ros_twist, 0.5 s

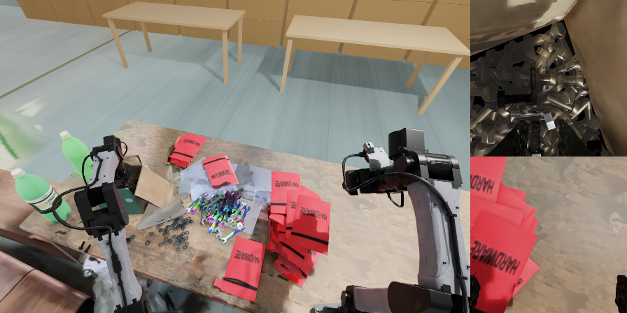R 274 -347 323, 50 2 -87, 1 -100 -1, 94. L 501 499 92, 22 24 -95, 92 -36 13, 24. Camera -123 46 867, 70 -3 -71, -5 -100 0

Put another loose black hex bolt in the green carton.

right_twist: {linear: {x: 0.000, y: 0.000, z: 0.000}, angular: {x: 0.00, y: 0.00, z: 0.00}}
right_gripper: {position: 0.094}
left_twist: {linear: {x: -0.049, y: 0.050, z: 0.177}, angular: {x: 0.21, y: -0.19, z: -0.62}}
left_gripper: {position: 0.025}
